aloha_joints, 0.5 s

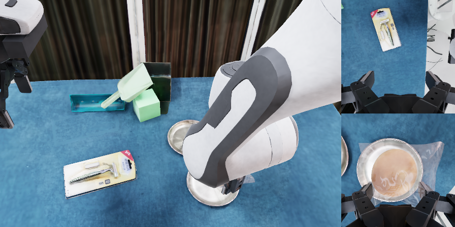R joints 13 -2 8 -167 2 165 32, 319 -132 63, 0 0 -100, -85 -53 0, 74. L joints 0 -41 1 -154 1 111 46, 321 254 312, -2 1 -100, -100 2 2, 85. Camera -48 2 669, 70 -4 -72, -4 -100 2
[-0.007, -0.719, 0.011, -2.689, 0.018, 1.945, 0.805, 1.00, 0.221, -0.028, 0.143, -2.908, 0.034, 2.878, 0.556, 0.87]

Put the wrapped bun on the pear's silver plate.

[-0.007, -0.719, 0.011, -2.689, 0.018, 1.945, 0.805, 1.00, 0.213, -0.022, 0.147, -2.883, 0.019, 2.864, 0.566, 0.87]
